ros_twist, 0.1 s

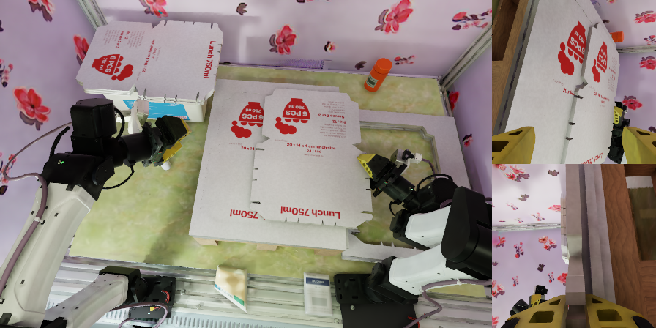R 302 -279 141, 73 69 -1, -2 1 -100, 8. L 313 158 254, 51 -70 -51, 12 -53 84, 58. Camera -6 10 803, 41 1 -91, -1 -100 -2

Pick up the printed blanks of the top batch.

right_twist: {linear: {x: -0.001, y: 0.000, z: 0.033}, angular: {x: 0.00, y: 0.00, z: 0.00}}
right_gripper: {position: 0.000}
left_twist: {linear: {x: 0.008, y: -0.005, z: 0.018}, angular: {x: -0.72, y: 0.00, z: -0.18}}
left_gripper: {position: 0.058}
